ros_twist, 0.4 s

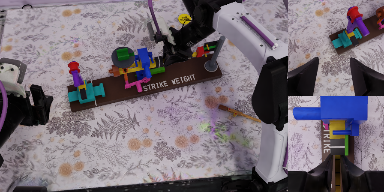R 381 -71 131, -11 72 -68, 98 17 3, 14. L 242 261 233, 86 -25 -44, -27 -96 0, 53. Camera -47 19 813, 42 -2 -91, -7 -100 -1

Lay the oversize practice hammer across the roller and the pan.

right_twist: {linear: {x: 0.002, y: 0.002, z: 0.000}, angular: {x: 0.00, y: 0.00, z: 0.00}}
right_gripper: {position: 0.014}
left_twist: {linear: {x: 0.000, y: 0.000, z: 0.000}, angular: {x: 0.00, y: 0.00, z: 0.00}}
left_gripper: {position: 0.054}
